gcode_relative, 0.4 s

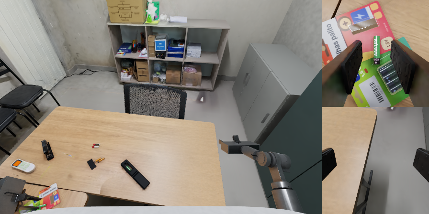R 607 -415 108, 74 2 -68, 2 -100 -1, 94. L 291 606 50, 12 -42 -90, -97 -25 -1, 32. Base. Camera 61 1 901, 74 0 -68, 0 -100 0

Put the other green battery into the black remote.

T2 G91 G1 X-1.9 Y0.6 Z-16.0 A-0.2 B0.2 C-0.1 S32.0
